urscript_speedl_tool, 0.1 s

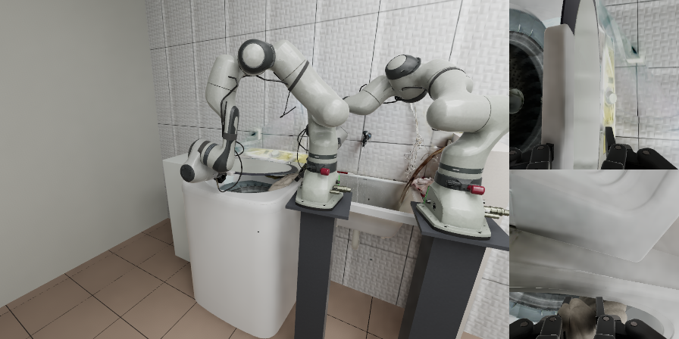R 234 455 1246, -60 79 13, -22 0 -98, 26. L -143 366 1168, 32 22 92, 12 -97 19, 44. Camera 513, 0 31 95, 100 1 0

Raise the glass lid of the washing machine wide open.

speedl(in_tool([0.007, -0.008, -0.005, -0.02, -0.01, -0.02]), a=5) # right
rq_move(255) # right
speedl(in_tool([-0.001, 0.178, 0.002, 0.21, 0.02, 0.03]), a=5) # left
rq_move(128) # left
